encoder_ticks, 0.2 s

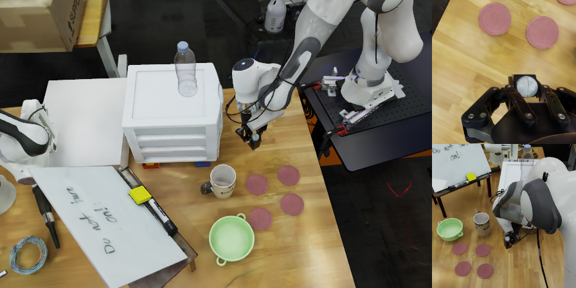R joints 4 24 1 -127 32 143 53, 519 97 87, -8 31 -95, 97 25 0, 36. Camera 888 728 1255, -16 -49 -86, -95 32 0
2098,2317,2059,599,2411,3679,2651,36

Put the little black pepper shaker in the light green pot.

2100,2313,2055,606,2403,3665,2662,0
